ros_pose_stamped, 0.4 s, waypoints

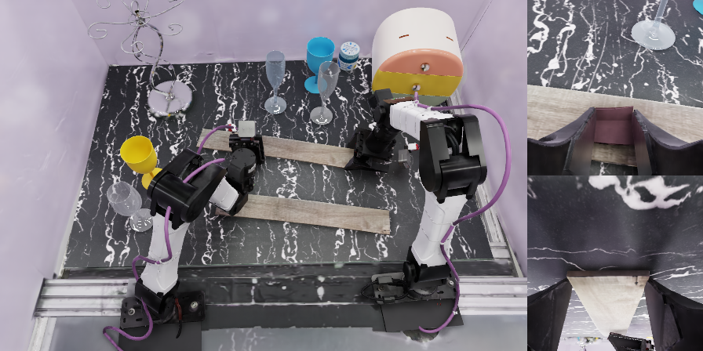R 374 -223 12, 4 16 -99, -96 26 0, 69. L 449 61 33, 98 -15 -15, -14 -99 7, 36. Camera -174 47 962, 47 -1 -88, -8 -100 -3
right_pose: {position: {x: 0.3738, y: -0.2231, z: 0.0116}, orientation: {x: -0.604, y: 0.792, z: 0.053, w: 0.067}}
right_gripper: {position: 0.0686}
left_pose: {position: {x: 0.4488, y: 0.0608, z: 0.0333}, orientation: {x: 0.757, y: -0.030, z: 0.649, w: 0.074}}
left_gripper: {position: 0.0357}

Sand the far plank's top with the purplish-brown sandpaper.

right_pose: {position: {x: 0.3688, y: -0.2260, z: -0.0183}, orientation: {x: -0.606, y: 0.792, z: 0.048, w: 0.051}}
right_gripper: {position: 0.0501}
left_pose: {position: {x: 0.4298, y: 0.0108, z: 0.0111}, orientation: {x: 0.786, y: -0.043, z: 0.615, w: 0.045}}
left_gripper: {position: 0.0000}
